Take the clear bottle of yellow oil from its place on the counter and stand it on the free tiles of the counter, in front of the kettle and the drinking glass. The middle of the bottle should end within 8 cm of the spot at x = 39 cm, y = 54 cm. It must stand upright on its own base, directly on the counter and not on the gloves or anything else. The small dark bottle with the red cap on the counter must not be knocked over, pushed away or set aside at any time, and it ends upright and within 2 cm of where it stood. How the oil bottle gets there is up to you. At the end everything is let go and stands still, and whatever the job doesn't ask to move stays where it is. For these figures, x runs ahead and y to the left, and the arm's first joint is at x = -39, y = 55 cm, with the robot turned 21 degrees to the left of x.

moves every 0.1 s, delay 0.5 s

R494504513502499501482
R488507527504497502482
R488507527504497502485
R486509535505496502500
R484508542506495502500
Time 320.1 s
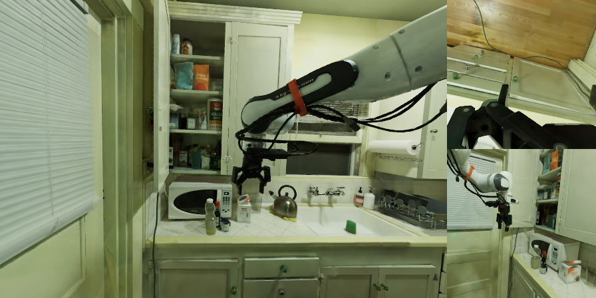C503 R527550381500600500404500472088e601471288

R482507548507495502500
R480508551508494502500
R480508553508494502500
R480509553508494502500
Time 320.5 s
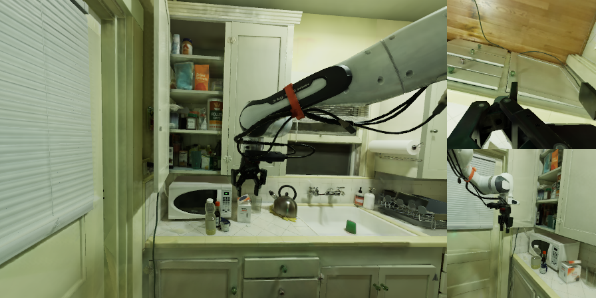C503 R524553386498600503404499471070e600471291

R480508553507494502500
R479508554507494503500
R479508554508494503500
R479508554508494503500
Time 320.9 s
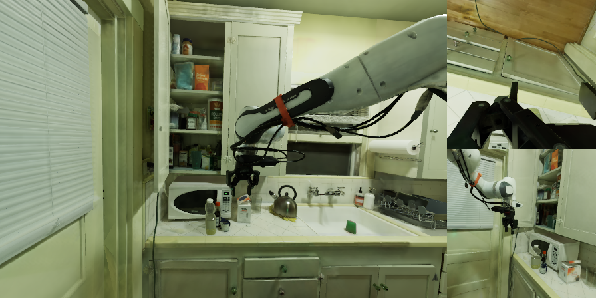C503 R519555396495599509405498467070e597471297

R479508554508494502500
R479508553508494502500
R479508554508494502500
R479509554508494503500
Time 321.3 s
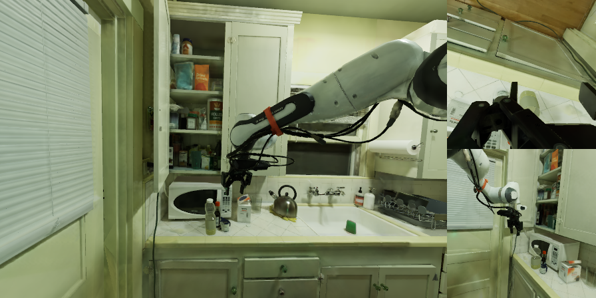C503 R513559409491598515407497463070e593473306

R479509554508494503500
R479510554508494503500
R478510554509494502500
R478511554509494502500
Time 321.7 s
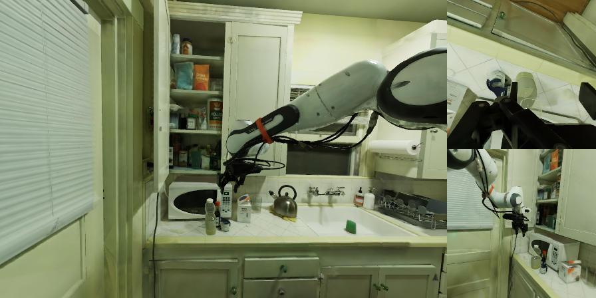C503 R506563424487596523410497458070e588477316

R477513553509494503500
R478514552508494503500
R480513549508494502500
R484509541507495502500
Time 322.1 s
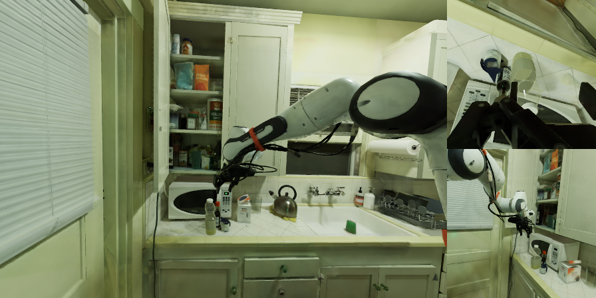C503 R500567437482594529412497453070e584482325

R486508535506496501500
R489507529506497501500
R491506526506497501500
R492506523505497501500
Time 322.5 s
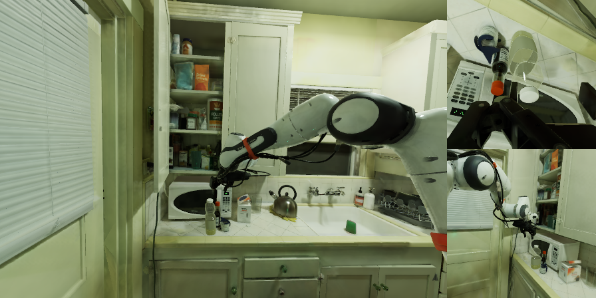C503 R494572449477591534414498449070e581488334

R493505520505497500500
R494503519504497500500
R495502518504497500500
R495501517504498500500
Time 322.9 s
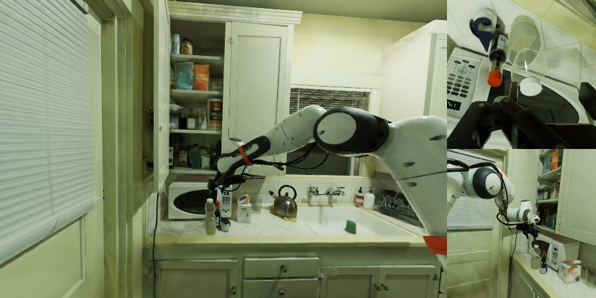C503 R491576455475590537415498447070e578493339

R496501517504498500500
R496501515504498500500
R498499513504498500500
R499498511503498500500
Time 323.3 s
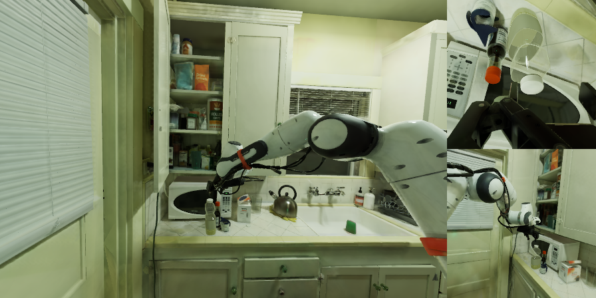C503 R489579458473589538416499445070e577496342

R500496509503499499500
R500495509
R500495509
R500497507
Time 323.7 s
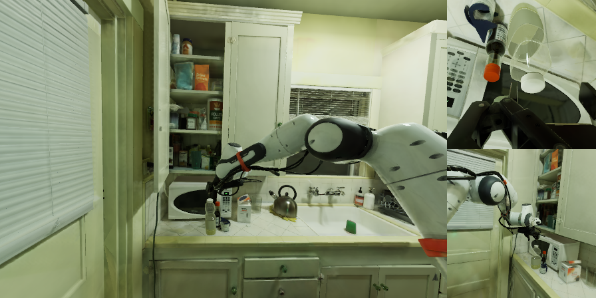C503 R488580460472588539417499445070e576497343

R499499505
R499500502
hold
hold
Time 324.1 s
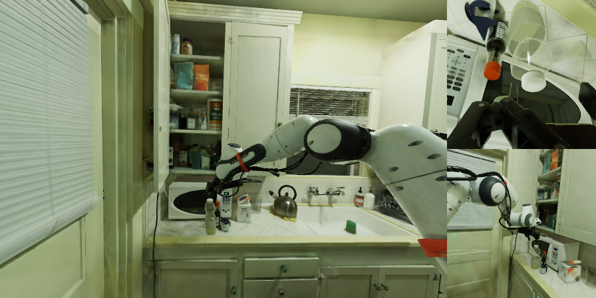C503 R488579462473587540417500444070e576498344

hold
hold
hold
hold
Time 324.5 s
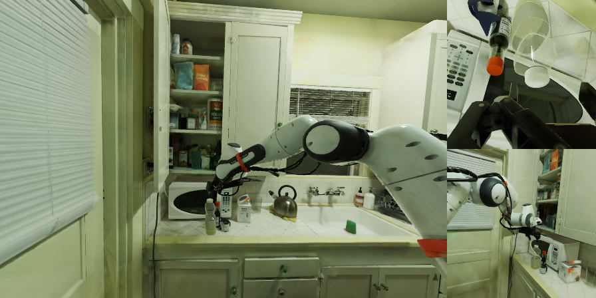C503 R488579463473587541417501444070e576498344

hold
R496511508
R491521517501500501500
R491520516
R488524520
R487523521
R487520521
R488517519501500501500
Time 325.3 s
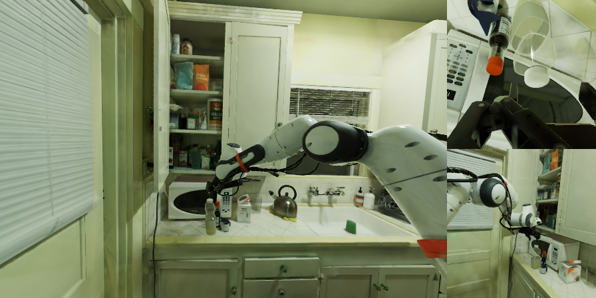C503 R488580463473587541417501444070e575499345

R490515517
R491512515
R493509513
R494508511
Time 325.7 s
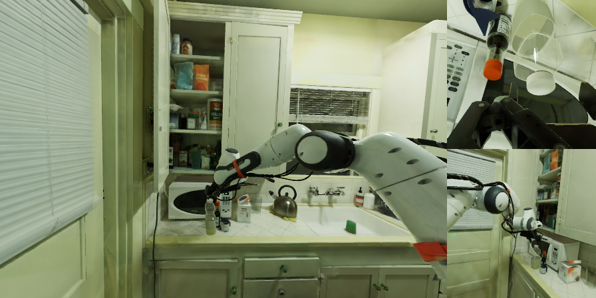C503 R485588468472587542417501444070e572506349

R495507509501500501500
R496507509
R496507508
R496505507
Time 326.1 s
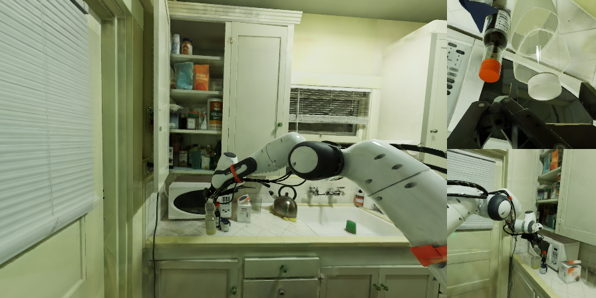C503 R483592472472586542417501444070e570512352

R497503506
R498502504
R499500503
R499500502
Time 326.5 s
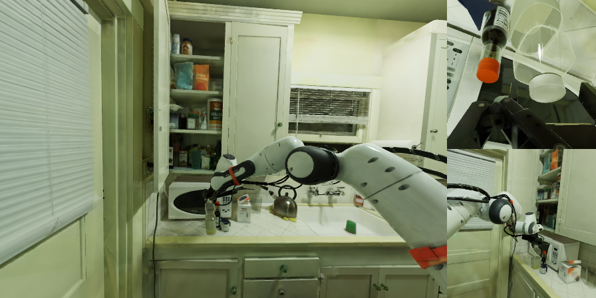C503 R482594474471586543417500444070e569515354

R500500502
hold
hold
hold
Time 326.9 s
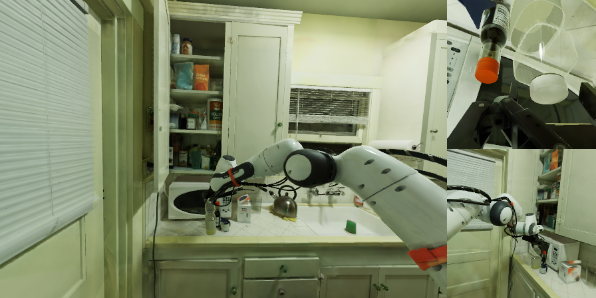C503 R481595475471585543417500444070e569517354

hold
hold
hold
R500500499500500500460
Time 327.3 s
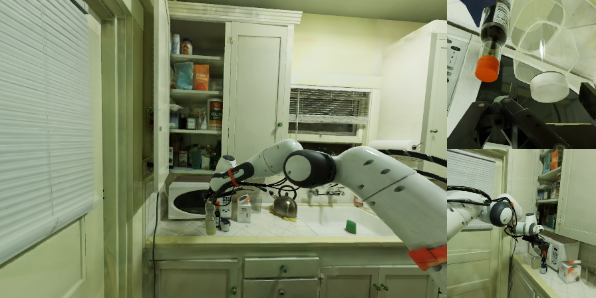C503 R481595476471585543417500444070e569517355

R500500499499500500460
R500500499499500500460
R500500499499500500460
R500500499500500500460
R500500499500500500460
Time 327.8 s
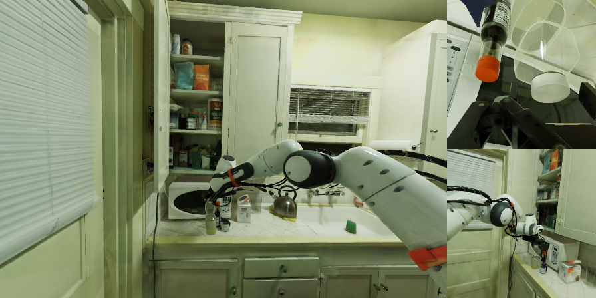C503 R481595476471585543417500444068e569518355

R500500499500500500460
R500500499500500500460
hold
hold
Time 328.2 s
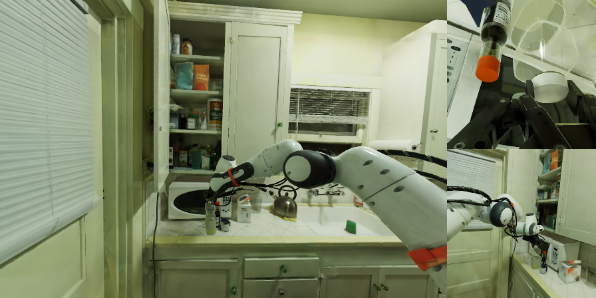C503 R481595476471585543417500444040e569518355

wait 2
R500493499
R500486499
R500476499
R500466499
R501468499
R501475498
R501484497
R501490497
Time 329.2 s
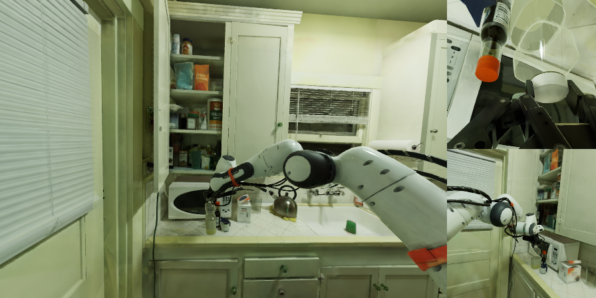C503 R481594476471585543417500444040e569517355

R501493497
R501493497
R501493497
R501493497
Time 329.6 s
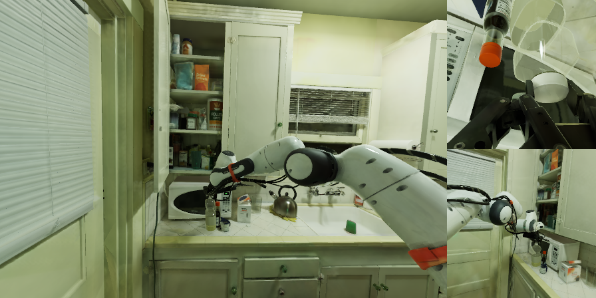C503 R481588476471585544417501444040e569516354

R501495497
R501498498
R501501498
R501503498
R501503498
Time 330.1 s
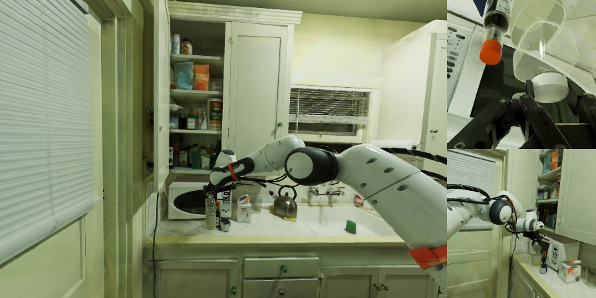C503 R481587476471585544417501444040e569515354

hold
hold
hold
hold
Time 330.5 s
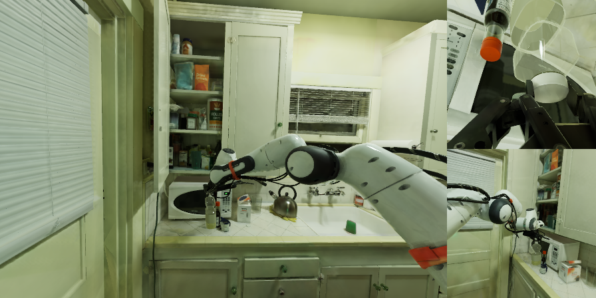C503 R481586476471585544417501444040e569515353

hold
hold
hold
hold
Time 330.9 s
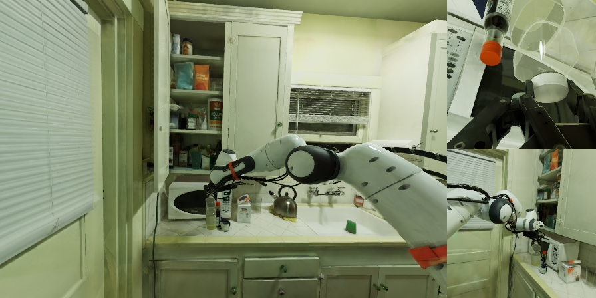C503 R481586475471586543417500444040e569514353

hold
hold
R498487495500502500490
R497474489500504500490
R504454481500506500490
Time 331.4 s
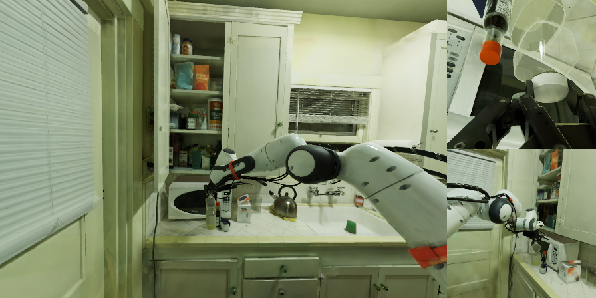C503 R481586475471586543417500444040e570514353

R512440473499509499490
R529446475498510498490
R543457479498510497490
R552471485498510497490
